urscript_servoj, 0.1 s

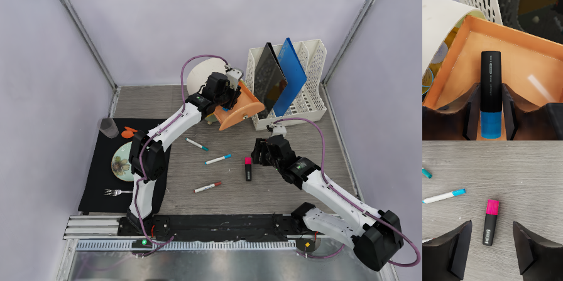R joints 34 55 38 -23 13 28, 249 -159 136, 74 23 -63, 11 -97 -23, 54. L joints -37 119 109 -18 1 1, 475 -60 209, 68 -55 -49, -63 -78 0, 26. Camera -160 8 963, 50 3 -87, 0 -100 -3
servoj([0.5968, 0.9641, 0.6696, -0.4070, 0.2335, 0.4961]) # right
rq_move(98) # right
servoj([-0.6532, 2.0855, 1.9077, -0.3221, 0.0259, 0.0163]) # left
rq_move(179) # left

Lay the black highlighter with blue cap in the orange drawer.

servoj([0.8734, 1.1253, 0.6625, -0.5581, 0.5291, 0.7539]) # right
rq_move(95) # right
servoj([-0.6495, 2.0691, 1.8749, -0.2956, 0.0318, 0.0132]) # left
rq_move(255) # left
